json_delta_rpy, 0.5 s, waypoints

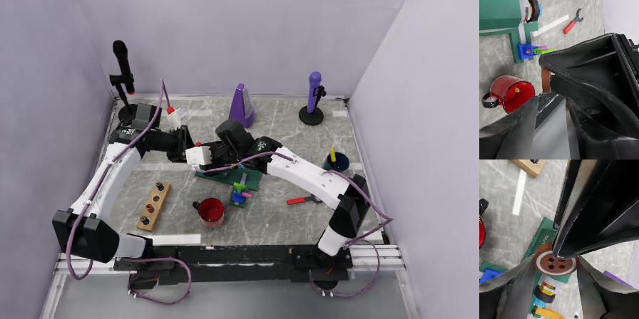R 261 86 244, 17 75 -64, 85 21 48, 47. L 260 121 267, 23 -77 -60, -24 -64 73, 34. Camera -165 17 978, 51 -4 -86, -2 -100 3

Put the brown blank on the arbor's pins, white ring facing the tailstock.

{"right": {"position": {"x": 0.0, "y": 0.0, "z": -0.1}, "grip": 0.02}, "left": {"position": {"x": 8.3, "y": -9.4, "z": -15.0}, "rotation": {"roll": 0.8, "pitch": -0.5, "yaw": 0.9}}}
